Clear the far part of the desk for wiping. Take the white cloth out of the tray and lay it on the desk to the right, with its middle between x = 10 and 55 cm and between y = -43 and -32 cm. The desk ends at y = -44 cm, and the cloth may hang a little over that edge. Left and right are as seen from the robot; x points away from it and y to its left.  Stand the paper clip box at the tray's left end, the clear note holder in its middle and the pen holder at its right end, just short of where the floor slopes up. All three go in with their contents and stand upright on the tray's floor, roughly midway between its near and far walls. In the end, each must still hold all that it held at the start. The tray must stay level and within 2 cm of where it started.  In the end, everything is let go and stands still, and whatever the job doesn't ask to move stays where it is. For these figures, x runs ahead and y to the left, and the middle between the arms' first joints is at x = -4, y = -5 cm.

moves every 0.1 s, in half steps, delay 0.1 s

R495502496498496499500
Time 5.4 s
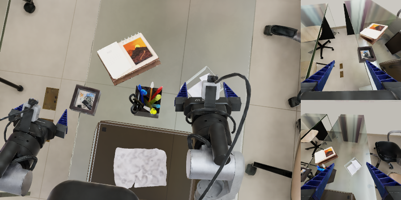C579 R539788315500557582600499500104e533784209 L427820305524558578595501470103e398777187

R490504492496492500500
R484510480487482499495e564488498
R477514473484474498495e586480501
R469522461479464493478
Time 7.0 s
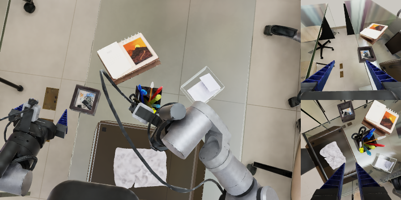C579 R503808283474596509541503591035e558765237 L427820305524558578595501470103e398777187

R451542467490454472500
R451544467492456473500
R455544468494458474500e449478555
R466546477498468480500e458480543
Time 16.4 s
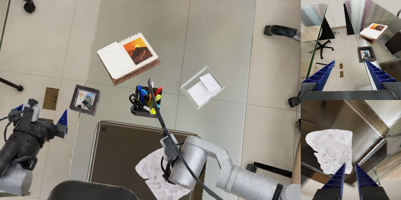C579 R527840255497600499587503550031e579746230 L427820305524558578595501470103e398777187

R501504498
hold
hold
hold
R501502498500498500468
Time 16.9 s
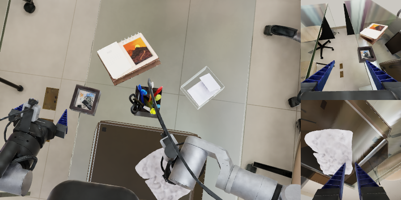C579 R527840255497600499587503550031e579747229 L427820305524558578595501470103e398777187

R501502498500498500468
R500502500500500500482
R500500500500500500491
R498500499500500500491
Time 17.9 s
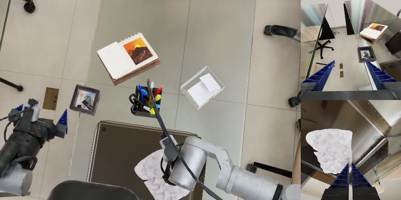C579 R527837254497600498586504550009e580745230 L427820305524558578595501470103e398777187

R502446505
R501456507
R500470504
R501486503
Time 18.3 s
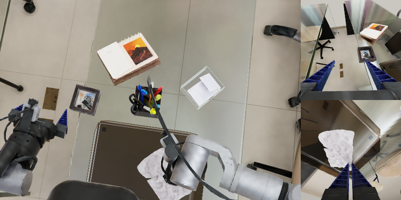C579 R527829254497600498586504550009e581742230 L427820305524558578595501470103e398777187

R502494505
R503498503
R503498503
R503498503
R503498503
R503498503
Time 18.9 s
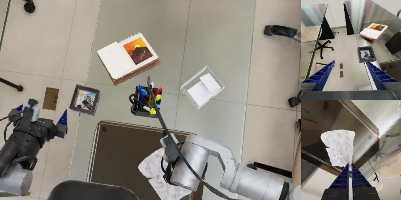C579 R527829255497600498586504550009e581741230 L427820305524558578595501470103e398777187

hold
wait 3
R504500500500504500491
R507498499500510500491
R515498495500522500491
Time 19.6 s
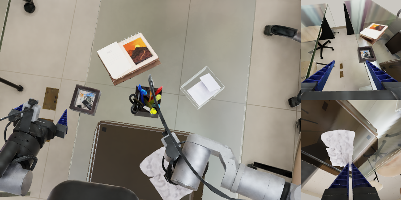C579 R528828255497600499588503547009e582740229 L427820305524558578595501470103e398777187

R521498496501530498491
R533498494501538498491
R540498493501542498491
R554500490499546497491
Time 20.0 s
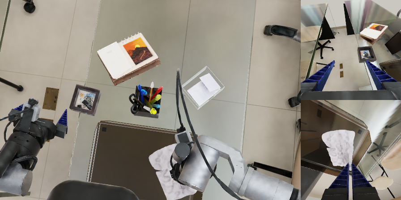C579 R535828254499600500598501522009e585736224 L427820305524558578595501470103e398777187

R558502490501548498491
R571508491501544498491
R574514488498536499491
R583522487498524499491
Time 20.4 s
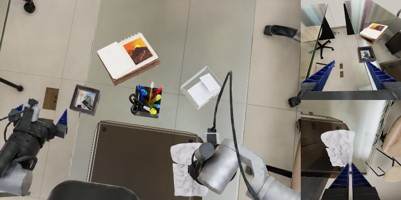C579 R548829252500600500600500492009e589729216 L427820305524558578595501470103e398777187

R586528486500512500491e511476457
R596534483e508480460
R600538483
R589532485
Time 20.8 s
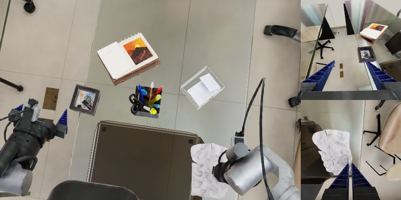C579 R567835250499600501599501488009e591724209 L427820305524558578595501470103e398777187

R569526485
R541518489
R527512492
R510506496500500500517
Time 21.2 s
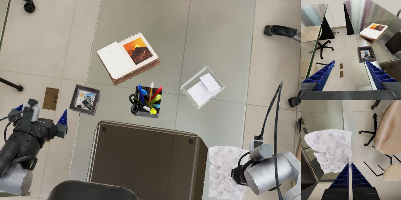C579 R577838249500600500599500487009e592723207 L427820305524558578595501470103e398777187

R504504495500500500517
R500502496500500500514
R500502496
R500502496
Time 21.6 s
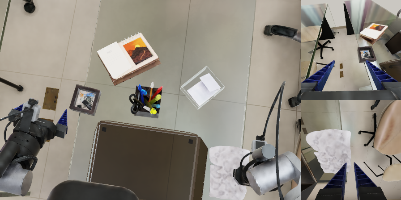C579 R578839249500600501599500487025e592723207 L427820305524558578595501470103e398777187

R500502496
hold
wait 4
R498490499 L502498501497504501500
R500478500 L504498502496510500500
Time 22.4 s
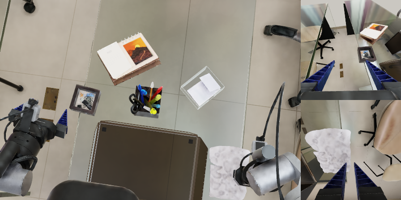C579 R577838248500600500599500487025e592721207 L427820305525559577595501469103e394777189

R498454506 L506490507492520503500e420492547
R497434512500498500500 L508490508489530506500e400486569
R488432534504490500500 L512482512487542510500
R480440548507486499500 L510480513484548513500
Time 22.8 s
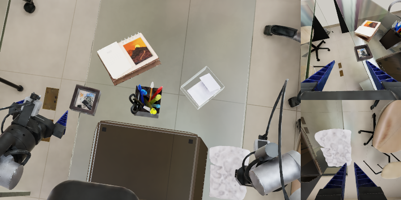C579 R577827250500600500599500489025e592715207 L430818305538565565586500450103e380774201

R478460543506488500500 L513480516486552514500
R487476531504492500500 L515484515486552514500
R494490515 L516494513486552518500
R494496508 L520498515487552521500
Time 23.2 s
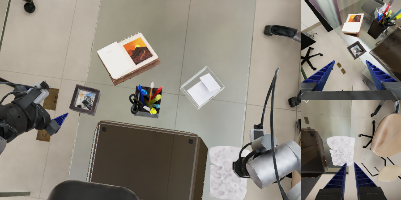C579 R574822256500600503600500495025e592713208 L433815308552575540561500421103e366766225

R497498503 L521502513486550522500
R497498503 L520504515488550523500
L522506514490550524500
L522506514492548525500
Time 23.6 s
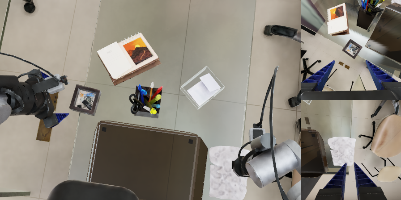C579 R574821256500600504600500495025e592713208 L438816310548586514528500404103e369760247

L523508512496548524500
L524512510496550524500
L522518509499546523500
L521518511502542522500
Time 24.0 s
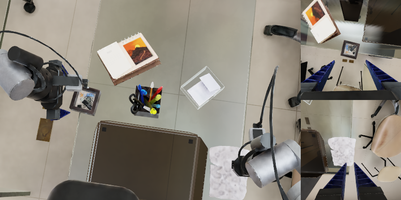C579 R574821256500600504600500495025e592713208 L443819312535594498492501400103e379757263

L517526505501532518500
L516528504501522513500
L507530499499512508500e516486518
L505526498e504486512
